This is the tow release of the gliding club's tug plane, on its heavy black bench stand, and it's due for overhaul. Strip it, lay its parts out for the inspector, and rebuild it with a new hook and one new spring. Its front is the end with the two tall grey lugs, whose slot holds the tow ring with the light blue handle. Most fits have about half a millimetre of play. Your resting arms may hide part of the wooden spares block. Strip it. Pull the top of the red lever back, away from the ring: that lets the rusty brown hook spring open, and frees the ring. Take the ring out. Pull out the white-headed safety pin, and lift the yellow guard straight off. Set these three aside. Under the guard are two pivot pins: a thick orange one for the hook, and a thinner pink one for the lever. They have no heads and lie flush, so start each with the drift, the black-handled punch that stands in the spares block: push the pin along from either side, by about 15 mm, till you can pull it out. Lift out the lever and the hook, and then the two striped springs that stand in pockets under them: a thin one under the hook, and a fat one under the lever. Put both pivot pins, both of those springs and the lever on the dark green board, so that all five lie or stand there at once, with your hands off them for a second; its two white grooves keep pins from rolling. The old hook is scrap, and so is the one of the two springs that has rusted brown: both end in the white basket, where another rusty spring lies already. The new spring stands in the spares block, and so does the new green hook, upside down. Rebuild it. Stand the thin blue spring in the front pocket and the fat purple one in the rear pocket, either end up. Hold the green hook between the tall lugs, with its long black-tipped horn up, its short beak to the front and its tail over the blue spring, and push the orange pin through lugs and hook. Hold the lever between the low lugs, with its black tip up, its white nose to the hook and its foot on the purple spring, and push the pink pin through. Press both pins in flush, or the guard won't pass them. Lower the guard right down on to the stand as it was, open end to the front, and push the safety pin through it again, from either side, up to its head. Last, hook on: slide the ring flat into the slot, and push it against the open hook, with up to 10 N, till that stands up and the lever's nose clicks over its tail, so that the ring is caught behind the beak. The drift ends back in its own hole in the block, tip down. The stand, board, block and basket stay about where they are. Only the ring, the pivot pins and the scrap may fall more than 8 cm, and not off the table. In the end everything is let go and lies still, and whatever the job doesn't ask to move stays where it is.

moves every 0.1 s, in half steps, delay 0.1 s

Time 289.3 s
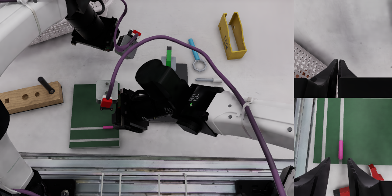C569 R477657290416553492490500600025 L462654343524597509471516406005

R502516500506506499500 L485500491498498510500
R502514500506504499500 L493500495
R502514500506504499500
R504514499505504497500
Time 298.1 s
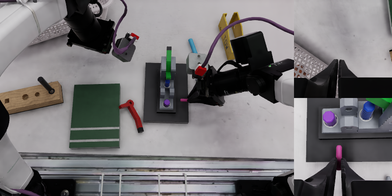C569 R525664309418557499500503600007 L459654342519598508471513405005

R485474515509498508495
R491484504505496505495
R494490499
R498494498
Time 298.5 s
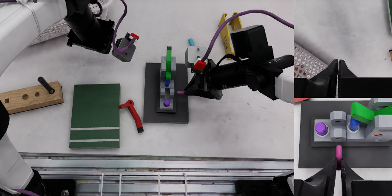C569 R523661312416554501500498600007 L459654342519598508471513405005

R500496498
hold
hold
L505488475499510504520
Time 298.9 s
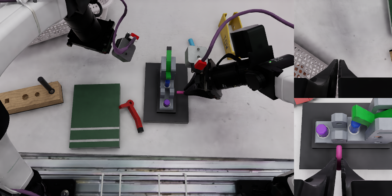C569 R522661312416554500499498600007 L459654342519598508471513405005

L511476447498520510520
L514464427497528516514
L514462417498532520500
L507472412497534526500
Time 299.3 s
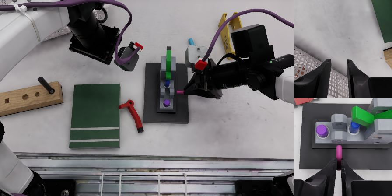C569 R522660312415553501499497600007 L463650335518598507462513408024

L498488420495528527500
L500498420494530529500
L503504423496530530500
L501506433496528528500
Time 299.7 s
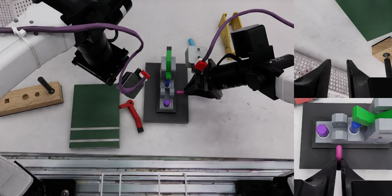C569 R522660312416554500499497600007 L466647322510599504446508416024

L509506434496530528500
L515506436498530530500
L511508447498526528500
L520510443498528528500
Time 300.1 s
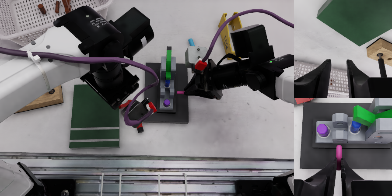C569 R522661312416554500499498600007 L472648312500600502432501427024

L521512447498526530500
L517512456498522528500
L527522454498524530500
L537526458498524532500
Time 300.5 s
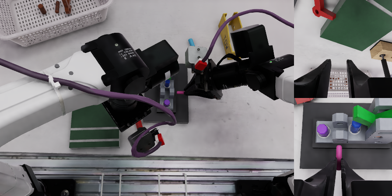C569 R522661312416554500499498600007 L478648302493600502420496440024

L535524468498520530500
L547526469500522529500
L548528475502522529500
L545530476503522527500
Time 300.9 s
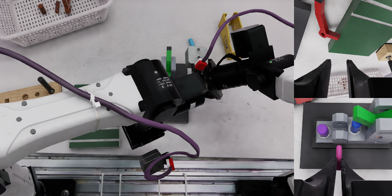C569 R522661312416554500499498600007 L486652295483599502414486452024

L543540480500522529500
L533544486500518529500
L527540495501516527500
L519534498501514525500
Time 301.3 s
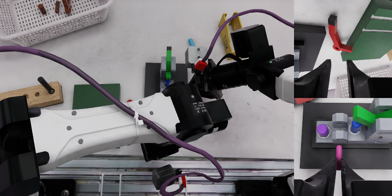C569 R522661312416554500499498600007 L494658291475597503410478462024

L506530501502510523500
L499526506502508523500
L494526509500508522500
L494526509500508522500
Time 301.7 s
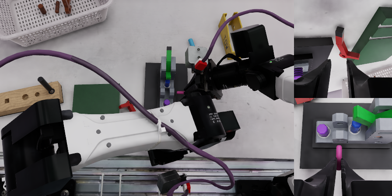C569 R522661312416554500499498600007 L497663290469595504410472465024

L494524509500508522500
L494520509500508520500
L494520509500508520500
L493520507500508520500
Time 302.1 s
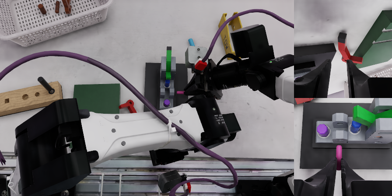C569 R522661312416554500499498600007 L497666290465594503411468467024

L493514507500506518500
L493510507501506516500
L491504506501506515500
L490502508501506515500
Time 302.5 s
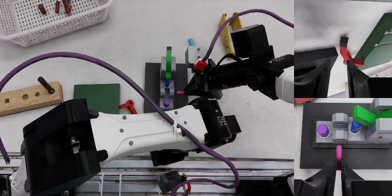C569 R522661312416554500499498600007 L497668290463593503412466468024

L490502508501506515500
L491502506501504515500
L491504506502504513500
L491502502500502510500
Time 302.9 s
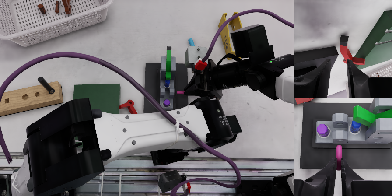C569 R522661312416554500499498600007 L497668291461592504412464469024

L494498501
hold
hold
hold
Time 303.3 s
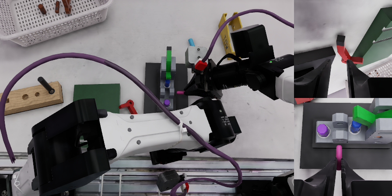C569 R522661312416554500499498600007 L496668291457590504413460469024

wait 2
L495512503502502502500
L491520506501502506500
L486526507500502510500
L487526506500502508500
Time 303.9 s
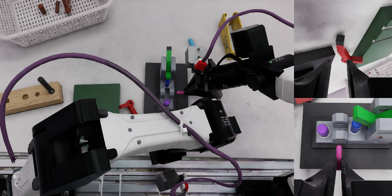C569 R522661312416554500499498600007 L496669291456590505414459470024

L485524505500502508500
L485522505500500508500
L485522505499500506500
L485524505499500506500
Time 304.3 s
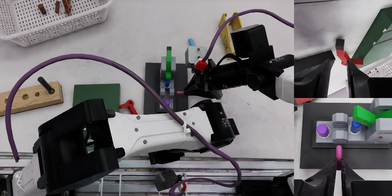C569 R522661312416554500499498600007 L495671292453588505415456471024

L485522505
L487522506
L489522504
L489520504
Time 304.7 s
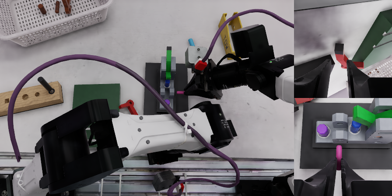C569 R522661312416554500499498600007 L494672292451587505416454472024

L491518504
L491516504
L491516504
L491514504
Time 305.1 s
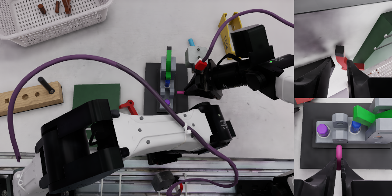C569 R522661312416554500499498600007 L494673292451587505415455472024

L491514504
L493510505
L495508505
L497504504
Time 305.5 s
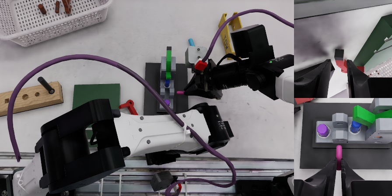C569 R522661312416554500499498600007 L493674292451587505416454472024

hold
hold
hold
L498502500500500500490
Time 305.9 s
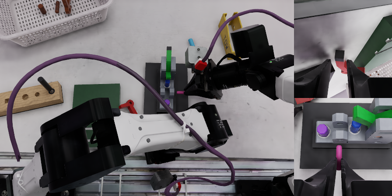C569 R522661312416554500499498600007 L493675292451587505416454471024

L496502499500500502490
L496504499500500502492
L496504499
L494506499
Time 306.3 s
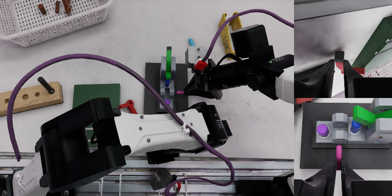C569 R522661312416554500499498600007 L493675292451587505416454471015

L494506499
L496504499
hold
hold
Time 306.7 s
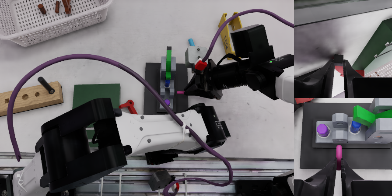C569 R522661312416554500499498600007 L492676292450587505416453471014

hold
L500498502500498502486
L500498502500498502486
L500498500500500502489
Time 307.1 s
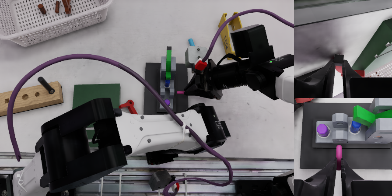C569 R522661312416554500499498600007 L492676292450587505416454471012

L500498500500498502490
L500498498500498500490
L500480498500498498490
L500460498501498494490
L500434500503496484490
L502408502505492473490
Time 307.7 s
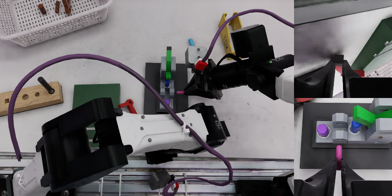C569 R522661312416554500499498600007 L491676292449586505417452471012

L504412503505492473490
L502430498504494478490
L499462494502496490490
L500484492
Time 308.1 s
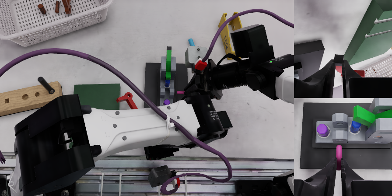C569 R522661312416554500499497600007 L492666294458590507413462469012

L502486492
L502486492
L501488494
L503488495
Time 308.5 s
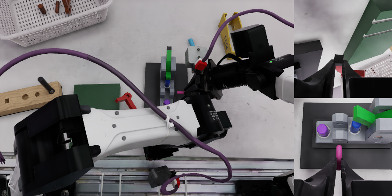C569 R522661312416554500499497600007 L491666293457590506414461468012

L502488498
L502488498
L502492500
hold
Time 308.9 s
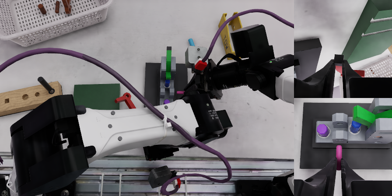C569 R522661312416554500499497600007 L491664293459591506413463467012

hold
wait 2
L513484498494492487490
L525464495491484474490
L536448493487476463490
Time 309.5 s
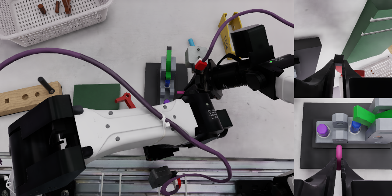C569 R522661312416554500499497600007 L492664293461592505413465466012

L540438494484470456490
L536444493482468456490
L535456491480466457490
L537466489480468457490
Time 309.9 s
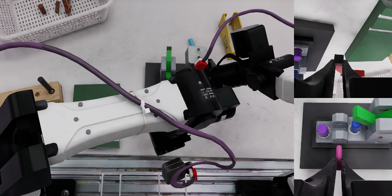C569 R522661312416554500499497600007 L498655292481598496412481456012

L543470490480468455490
L548470495481468451490
L553470500482466447490
L554470505482466445490
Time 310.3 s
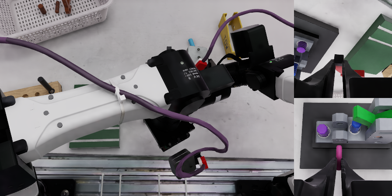C569 R522661312416554500499497600007 L500650290500599485417491444012

L554472507483466444490
L550478506482468445490
L549482508482468445490
L551480512482468445490
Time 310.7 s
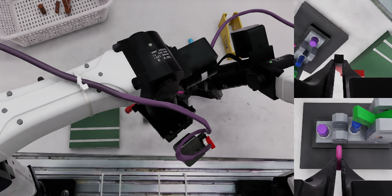C569 R522661312416554500499497600007 L503645291524595480428504431012

L552478516483468444490
L549474522483470444490
L548472524483470442490
L547468528485470440490
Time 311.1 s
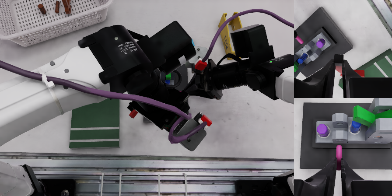C569 R522661312416554500499497600007 L505642292546586480442512419012

L545466529485470440490
L544462533486472438490
L543458539486472438490
L538458542488472438490
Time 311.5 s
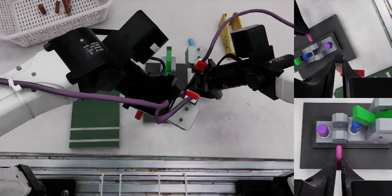C569 R522661312416554500499497600007 L506640295567573484460516410012

L537456542488474438490
L534452544490474437490
L531446547492474437490
L531448549494474440490
